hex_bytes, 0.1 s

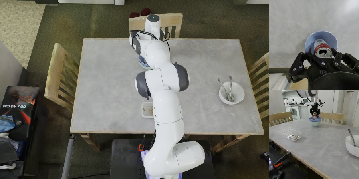R 97 1219 877, 0 100 0, -100 0 9, 84. Camera 1333, 0 89 45, 100 1 0

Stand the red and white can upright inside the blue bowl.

7FF7FE7FB800800800008
